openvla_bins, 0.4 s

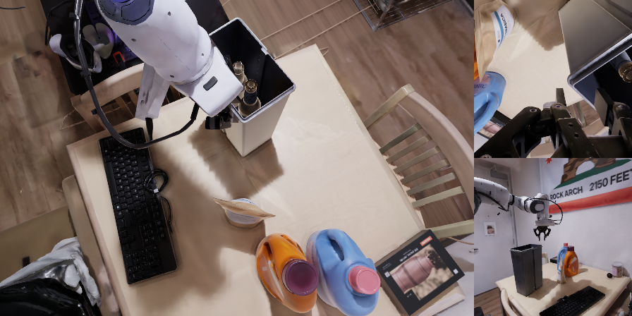R -8 -96 667, 31 23 92, 12 -97 20, 37. Camera 1023, -1 -27 -96

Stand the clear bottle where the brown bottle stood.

131 89 132 133 120 116 106
